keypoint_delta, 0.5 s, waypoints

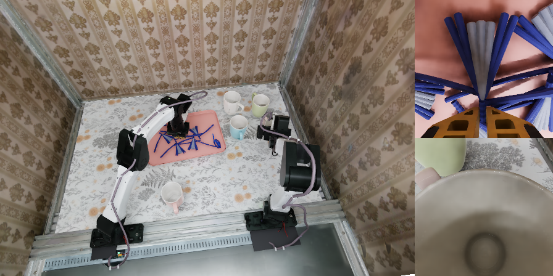R 291 903 610, 11 68 72, 99 0 -15, 92. L -145 922 597, 2 100 4, 99 -2 -11, 3. Camera 961, -2 84 54, 100 2 0

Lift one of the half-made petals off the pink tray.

R499491500496489511505489509 L499504498492501494501501493
